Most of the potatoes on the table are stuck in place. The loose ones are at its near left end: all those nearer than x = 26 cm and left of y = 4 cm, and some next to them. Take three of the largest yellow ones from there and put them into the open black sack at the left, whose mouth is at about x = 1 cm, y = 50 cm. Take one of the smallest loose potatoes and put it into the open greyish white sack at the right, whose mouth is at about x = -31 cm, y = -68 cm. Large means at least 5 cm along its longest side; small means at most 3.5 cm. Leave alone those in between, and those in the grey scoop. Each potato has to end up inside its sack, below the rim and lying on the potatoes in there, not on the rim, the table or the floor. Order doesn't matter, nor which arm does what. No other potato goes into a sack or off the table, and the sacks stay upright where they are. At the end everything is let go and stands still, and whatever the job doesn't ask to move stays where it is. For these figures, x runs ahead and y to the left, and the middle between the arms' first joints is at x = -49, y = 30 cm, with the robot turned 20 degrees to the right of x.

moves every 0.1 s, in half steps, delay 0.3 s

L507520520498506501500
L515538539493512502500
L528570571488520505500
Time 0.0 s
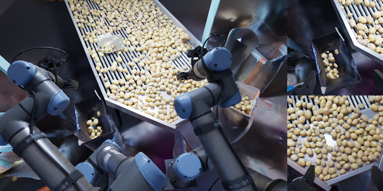C557 R553663381495588547599499512087 L401664367498588547600498509087

L534586587486526505500
L539602600484530506500
L539602600482530506500
L539602600482530508500
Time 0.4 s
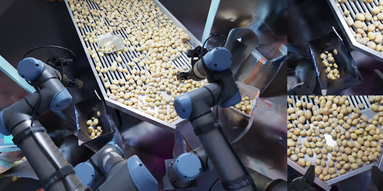C557 R553663381495588547599499512087 L404672375500590543600500500087

L539600600484530506500
L539598602484530506500
L539598602484530506500
L539598602484530508500
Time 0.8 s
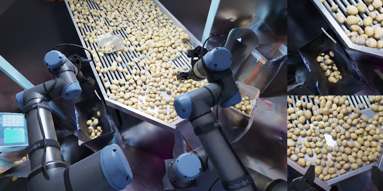C557 R553663381495588547599499512087 L411691393503595532598503481087

L539600600484530506500
L539600602484530506495
L539600602484532506495
L539600602484532508495
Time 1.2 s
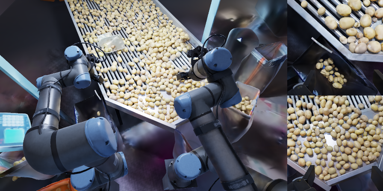C557 R553663381495588547599499512087 L418709412504598521593504462087

L539602602484530506500
L538600598484528506500
L536598595484528506500
L529576575488524505500
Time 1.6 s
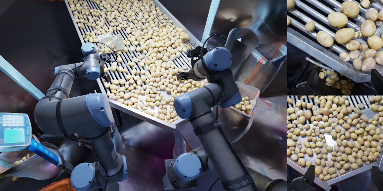C557 R553663381495588547599499512087 L425727430503599510583503445082

L521558557491518504500
L510528525496508501500
L505512512
hold
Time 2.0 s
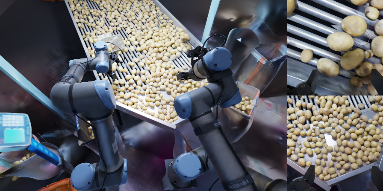C557 R553663381495588547599499512087 L431743446501600501573500432082

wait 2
L512518511
L521536522
L528560528
L525568525
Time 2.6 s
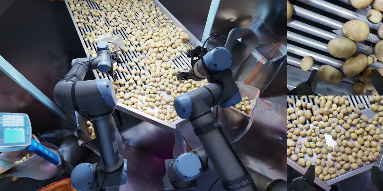C557 R553663381495588547599499512087 L432746448500600500571500430082

L517566514
L508556508
L502546500
L500544500
